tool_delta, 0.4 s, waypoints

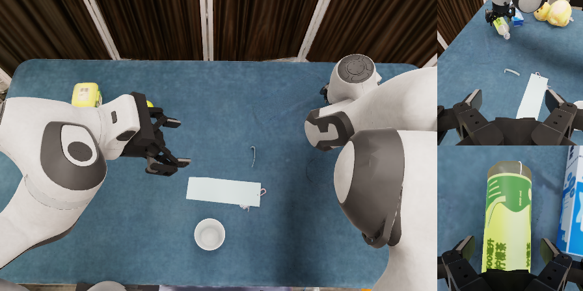R 374 821 445, 28 94 21, 60 0 -80, 85. L -79 606 249, 68 70 20, 28 1 -96, 85. Camera 859, 0 93 37, 100 0 0

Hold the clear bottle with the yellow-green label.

R502499511500500500499 L500500500500500500500
